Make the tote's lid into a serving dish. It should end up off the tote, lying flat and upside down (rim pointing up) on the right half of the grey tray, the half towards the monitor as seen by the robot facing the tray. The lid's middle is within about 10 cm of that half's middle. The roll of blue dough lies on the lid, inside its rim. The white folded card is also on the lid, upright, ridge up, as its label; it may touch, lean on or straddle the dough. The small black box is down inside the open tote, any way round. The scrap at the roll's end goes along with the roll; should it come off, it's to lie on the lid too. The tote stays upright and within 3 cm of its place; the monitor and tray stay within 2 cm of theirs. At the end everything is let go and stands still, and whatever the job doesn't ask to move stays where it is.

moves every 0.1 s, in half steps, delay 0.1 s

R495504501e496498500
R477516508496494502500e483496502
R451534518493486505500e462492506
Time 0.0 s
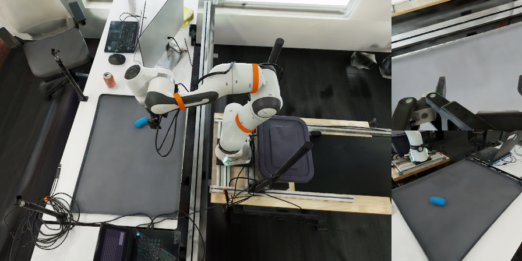C562 R467763404523597496469503405088e570697402

R419558532489478507500e437490509
R392582546485470510500e410488512
R372606562484464512500e386488517
R359628575483460513500e367494522
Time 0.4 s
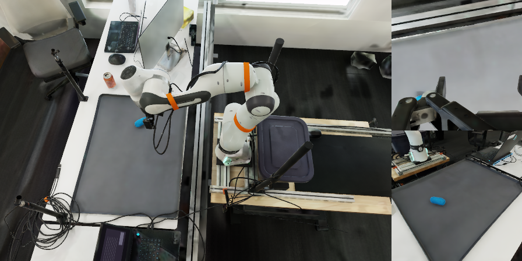C562 R457771407519598494479498402088e563696403

R354646589484456516500e354502529
R355662599485452517500e345512532
R362672610489450519500e342522538
R373678618493450519500e341534539
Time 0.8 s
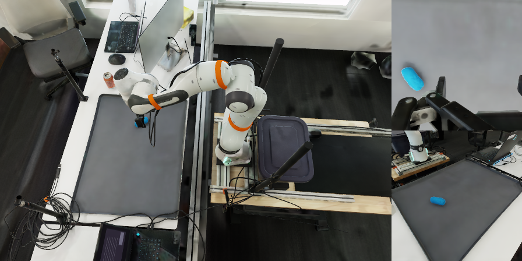C562 R438793420513599492502491400088e545696406

R387682624496450519500e344544541
R405680628500450516500e352554544
R421674628504452516500e364560543
R439662622505456515500e378564543
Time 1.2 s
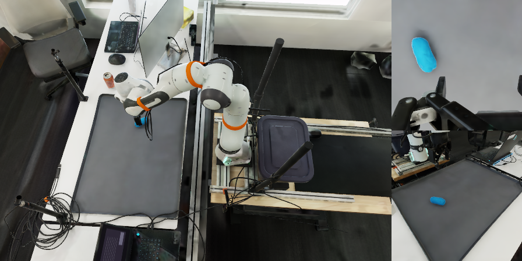C562 R425821439506600493527492404088e525701412

R452644611507460511500e395562538
R465620596508464509500e414558533
R470592575507470508500e434548526
R474558552505480507500e455534518
